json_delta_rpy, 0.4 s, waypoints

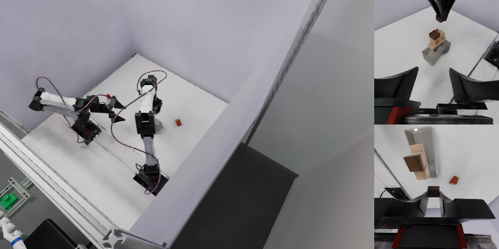R 308 -81 177, -1 13 -99, 100 -9 -2, 29. L 180 89 156, 65 -71 -26, -73 -68 1, 90. Camera -210 -711 1301, 42 31 -85, 59 -81 0

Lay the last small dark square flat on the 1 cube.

{"right": {"position": {"x": -30.3, "y": 24.6, "z": 15.0}, "rotation": {"roll": 1.5, "pitch": -0.6, "yaw": 4.9}, "grip": 0.25}, "left": {"position": {"x": 0.0, "y": 0.0, "z": 0.2}, "rotation": {"roll": -0.1, "pitch": 0.0, "yaw": 0.0}, "grip": 1.00}}
